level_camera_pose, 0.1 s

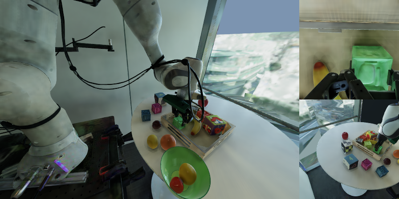R 185 387 441, 0 100 0, -55 0 83, 49. Camera 427, 1 48 88, 100 -2 0
R546597360500600500445500583049

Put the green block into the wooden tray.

R546597360500600500445500583071
